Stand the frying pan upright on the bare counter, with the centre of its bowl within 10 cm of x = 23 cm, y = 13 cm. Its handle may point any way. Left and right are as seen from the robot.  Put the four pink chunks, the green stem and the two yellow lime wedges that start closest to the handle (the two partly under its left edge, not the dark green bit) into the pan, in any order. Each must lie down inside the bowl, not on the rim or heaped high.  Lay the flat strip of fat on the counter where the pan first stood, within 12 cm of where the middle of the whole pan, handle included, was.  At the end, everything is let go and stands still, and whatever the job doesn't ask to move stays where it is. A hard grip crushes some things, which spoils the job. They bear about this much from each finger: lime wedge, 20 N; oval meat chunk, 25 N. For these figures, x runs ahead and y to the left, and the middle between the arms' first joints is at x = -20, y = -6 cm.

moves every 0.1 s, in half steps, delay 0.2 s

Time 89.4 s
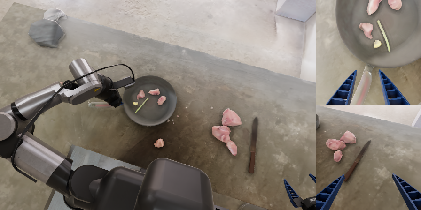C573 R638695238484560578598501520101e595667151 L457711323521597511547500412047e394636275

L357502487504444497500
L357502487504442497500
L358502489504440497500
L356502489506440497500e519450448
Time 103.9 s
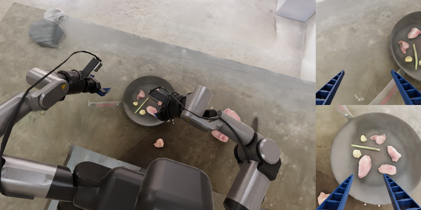C573 R505709312455586524548501588073e587662258 L436702341532585542580500440100e390619256

R595486495502516502507
R564492495500510500500
R530496497
R512498500
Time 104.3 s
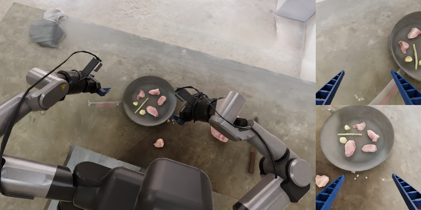C573 R527703311457585531560500580100e602656247 L436702341532585542580500440100e390619256

hold
hold
hold
hold
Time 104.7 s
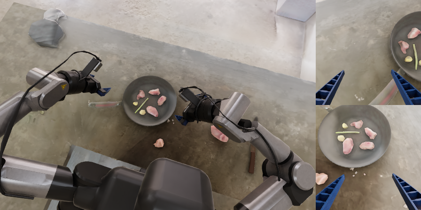C573 R529703311458585532561500579100e604656245 L436702341532585542580500440100e390619256

hold
hold
hold
hold
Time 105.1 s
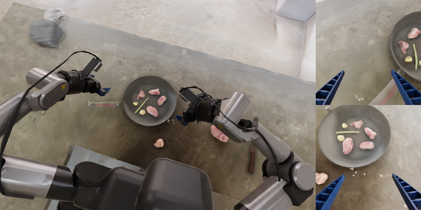C573 R530702311458585532561500579100e604656245 L436702341532585542580500440100e390619256

hold
hold
hold
hold
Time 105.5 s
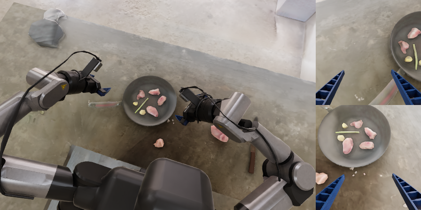C573 R530702311458585532561500579100e604656245 L436702341532585542580500440100e390619256

done
